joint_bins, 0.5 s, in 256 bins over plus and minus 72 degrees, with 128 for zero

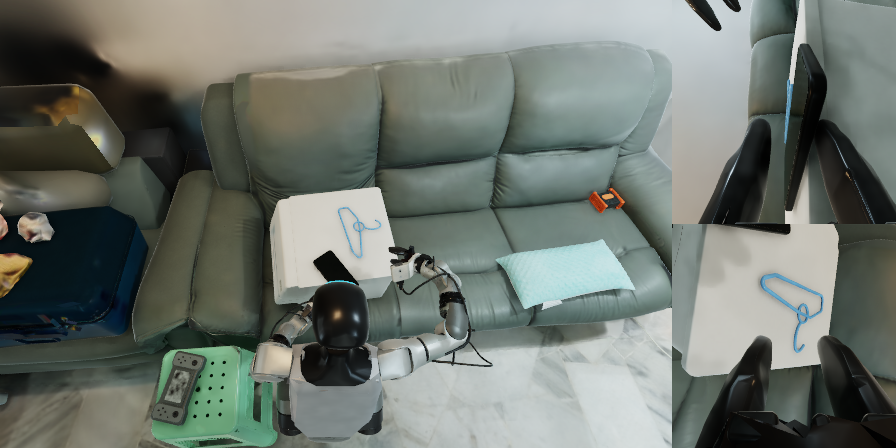R joints -49 -73 28 27 -4 -43 38, 351 -185 839, 56 64 -53, 59 15 79, 33. L joints -23 14 -29 25 82 -16 32, 280 0 749, 71 -71 -2, 0 3 -100, 31. Camera -156 -20 1904, 51 1 -86, -2 -100 -2

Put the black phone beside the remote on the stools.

128 128 128 128 128 128 128 111 122 124 128 135 128 129 128 87
